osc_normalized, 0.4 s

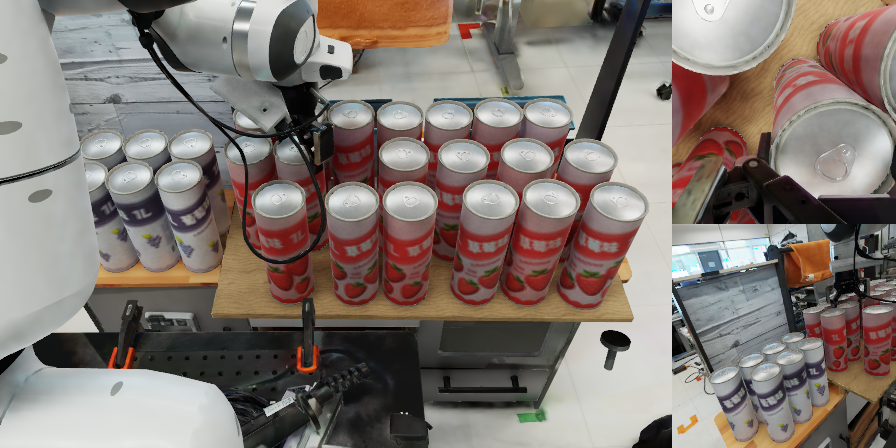R 590 -87 252, -1 1 -100, 69 72 0, 79. Camera -131 -209 908, 66 6 -75, 5 -100 -4

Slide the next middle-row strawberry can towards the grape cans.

[0.003, -0.002, -0.001, 0.000, 0.000, 0.000, -0.56]
